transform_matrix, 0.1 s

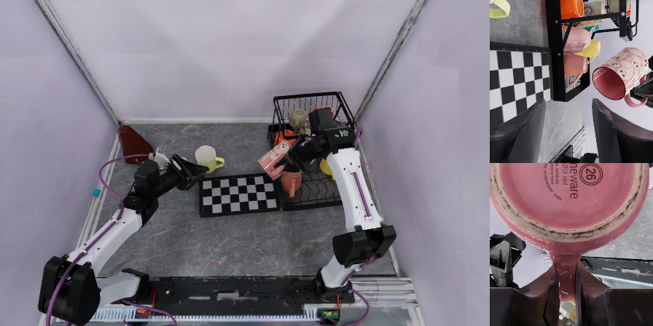R 337 -153 279, 31 47 -83, -51 -65 -56, 13. L 345 104 224, 72 -63 -29, 2 -41 91, 48. Camera -94 -40 981, 53 0 -85, 0 -100 0
right matrix: 0.802 -0.512 0.306 0.337 -0.595 -0.649 0.473 -0.153 -0.044 -0.562 -0.826 0.279; gripper: 0.013
left matrix: 0.697 0.015 0.717 0.345 0.660 -0.406 -0.633 0.104 0.281 0.914 -0.293 0.224; gripper: 0.048

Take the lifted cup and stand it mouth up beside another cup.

right matrix: 0.786 -0.570 0.237 0.327 -0.571 -0.525 0.631 -0.114 -0.235 -0.632 -0.738 0.307; gripper: 0.000
left matrix: 0.591 -0.005 0.807 0.340 0.783 -0.238 -0.575 0.091 0.195 0.971 -0.137 0.247
